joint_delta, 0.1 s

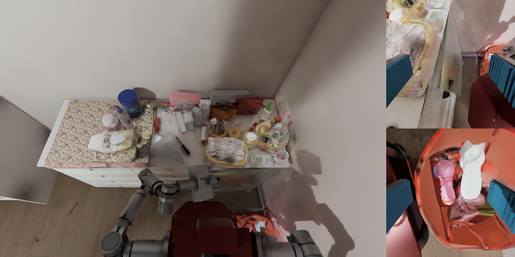R joints 60 -80 61 82 -21 -45 -124, 62 -374 -374, 19 -5 -98, -21 -98 1, 74. L joints -154 -105 154 -125 -43 102 -28, 289 -42 227, 27 -66 -70, -96 -18 -20, 74. Camera 76 50 1128, 48 3 -88, 1 -100 -2

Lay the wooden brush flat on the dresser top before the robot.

R561483493541575435559501
